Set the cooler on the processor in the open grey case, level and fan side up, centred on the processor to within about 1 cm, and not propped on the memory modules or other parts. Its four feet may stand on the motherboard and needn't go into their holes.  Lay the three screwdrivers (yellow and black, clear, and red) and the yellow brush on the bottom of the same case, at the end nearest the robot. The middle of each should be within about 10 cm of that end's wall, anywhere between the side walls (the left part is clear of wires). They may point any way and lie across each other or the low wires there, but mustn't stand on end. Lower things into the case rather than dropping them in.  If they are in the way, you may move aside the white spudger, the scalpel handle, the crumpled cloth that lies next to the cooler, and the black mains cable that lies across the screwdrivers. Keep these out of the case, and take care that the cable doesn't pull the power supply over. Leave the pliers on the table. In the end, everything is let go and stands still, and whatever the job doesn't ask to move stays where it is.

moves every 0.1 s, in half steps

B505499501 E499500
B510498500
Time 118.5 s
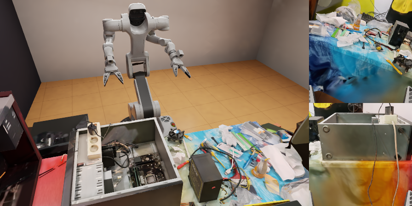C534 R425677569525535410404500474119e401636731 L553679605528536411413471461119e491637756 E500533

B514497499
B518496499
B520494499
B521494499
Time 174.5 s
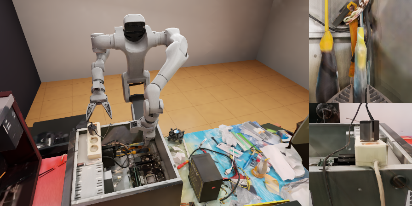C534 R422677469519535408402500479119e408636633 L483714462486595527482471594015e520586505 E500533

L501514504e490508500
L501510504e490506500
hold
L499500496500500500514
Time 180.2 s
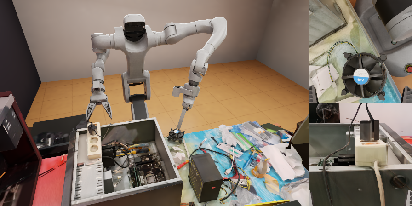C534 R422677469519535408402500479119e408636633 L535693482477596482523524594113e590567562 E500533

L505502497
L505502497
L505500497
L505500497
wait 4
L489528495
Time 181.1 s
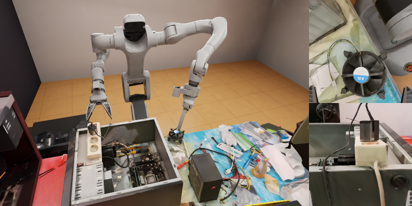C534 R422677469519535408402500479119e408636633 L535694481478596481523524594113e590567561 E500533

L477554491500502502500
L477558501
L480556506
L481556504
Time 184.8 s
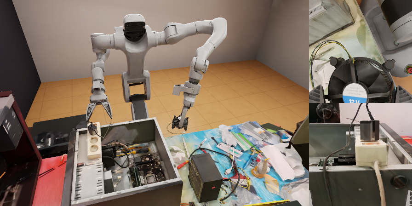C534 R422677469519535408402500479119e408636633 L536686480479596480515523596094e590567564 E500533

L513378470498472500490
L504384464498468500490
L495390458498466498490
L482430453499476496490
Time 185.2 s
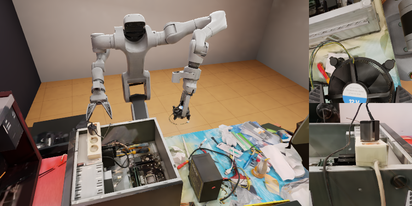C534 R422677469519535408402500479119e408636633 L535666474482595476496524597094e587558566 E500533

L468468448501486496490
L459490452502490498490
L476500470502492498490
L471506471502494498490
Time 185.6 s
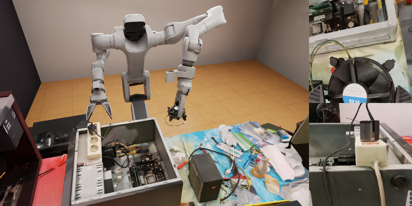C534 R422677469519535408402500479119e408636633 L527660463485595474489525596094e578550555 E500533

L458506460502492498490
L451508451502492498490e460502428
L470512469502494498490e476508450
L469518473504492499490
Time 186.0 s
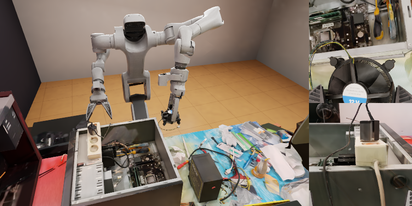C534 R422677469519535408402500479119e408636633 L518660455486595473486525596094e572549544 E500533

L457510462502492500490
L449506450500492498490
L468510470502494498490
L466510468502494498490e468512458
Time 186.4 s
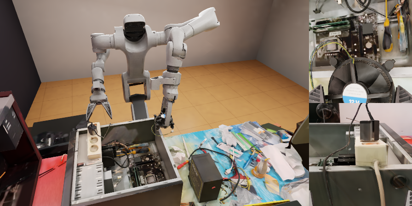C534 R422677469519535408402500479119e408636633 L509660447488595473482525595094e563549535 E500533

L458506458502492500490
L451510454502492500490
L468510470
L466512468500494498490
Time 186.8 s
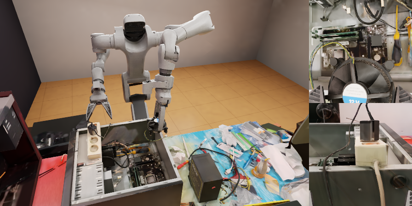C534 R422677469519535408402500479119e408636633 L501661439488595472478525594094e555552527 E500533

L458512456502492498490
L449514450502492498490
L466512468
L481528467
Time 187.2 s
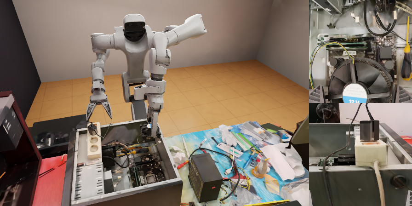C534 R422677469519535408402500479119e408636633 L493663431490595472475525594094e545555520 E500533

L487542454500496500490
L485552446
L489536467
L500542473
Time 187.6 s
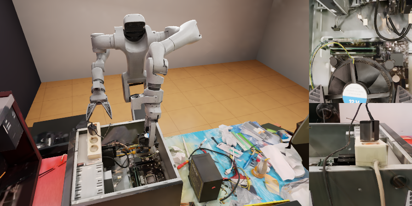C534 R422677469519535408402500479119e408636633 L491670422490595472474525593094e538561514 E500533

L510554463
L515568458
L507548475
L507548475
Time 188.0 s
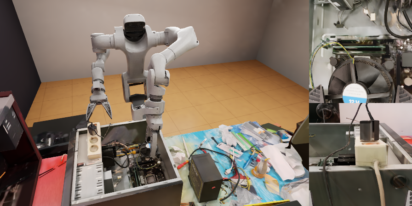C534 R422677469519535408402500479119e408636633 L493680416490595472474525593094e535568510 E500533

L512556466
L514568462
L507548477e483548484
L504552482e485550484
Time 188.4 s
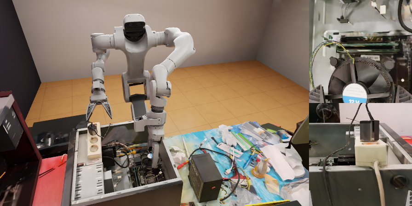C534 R422677469519535408402500479119e408636633 L495689409490595471474525593094e530577507 E500533

L504564480
L504564482
L503556488
L502548492
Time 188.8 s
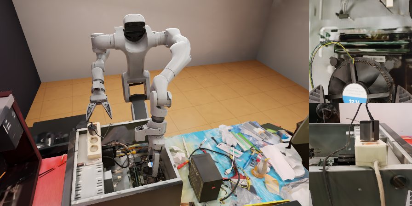C534 R422677469519535408402500479119e408636633 L495699406490595472474525593094e527584505 E500533

L503544495
L501536494
L503522497
L502518498
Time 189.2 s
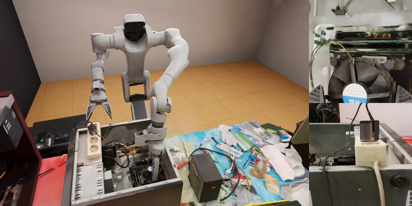C534 R422677469519535408402500479119e408636633 L495705405490595472474525593094e524589504 E500533

L504518499
L504518499
L504512499
L504510499
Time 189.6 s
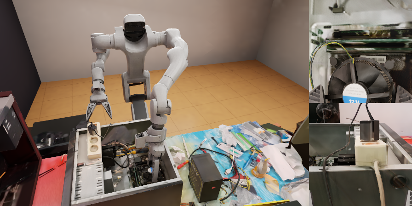C534 R422677469519535408402500479119e408636633 L495708405490595472474524593094e523591504 E500533

L504512499
L504514499
L505514497
L505510497
